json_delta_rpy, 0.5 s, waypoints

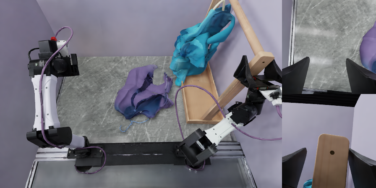R 195 -413 557, 54 9 83, 1 -100 10, 80. L 325 348 332, 68 6 -73, 10 -100 0, 71. Camera -186 3 956, 52 -2 -86, -2 -100 1

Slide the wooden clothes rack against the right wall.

{"right": {"position": {"x": -17.3, "y": -4.7, "z": -1.8}, "rotation": {"roll": 3.3, "pitch": -4.1, "yaw": -3.9}}, "left": {"rotation": {"roll": 0.0, "pitch": -0.1, "yaw": 0.0}}}
